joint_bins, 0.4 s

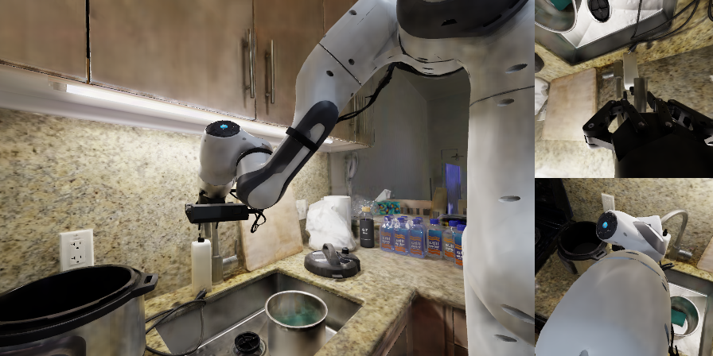R joints 4 -4 3 -130 -60 158 82, 636 59 409, 66 -26 -71, 39 92 2, 43. Camera 35 401 541, 70 -71 1, -71 -70 -3

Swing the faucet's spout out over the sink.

122 116 111 111 131 150 102 128
